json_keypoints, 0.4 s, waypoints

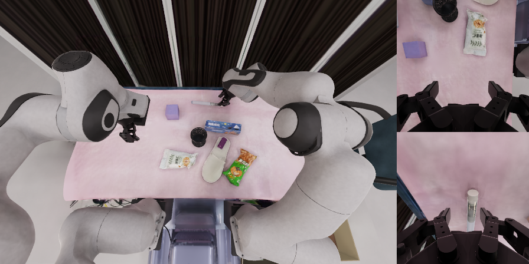R 664 -104 47, 5 47 -88, -100 7 -3, 52. L 333 244 323, 1 -1 -100, -100 1 -1, 85. Camera 112 -2 863, 37 3 -93, 6 -100 -1
{"right": {"points": [657.1, -160.2, 153.0, 699.4, -106.4, 48.1, 628.0, -101.5, 46.3]}, "left": {"points": [331.5, 245.7, 442.8, 280.1, 244.6, 322.3, 385.0, 243.6, 323.3]}}

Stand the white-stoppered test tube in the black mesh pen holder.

{"right": {"points": [647.8, -161.2, 162.2, 687.2, -107.3, 56.2, 615.4, -103.0, 56.1]}}
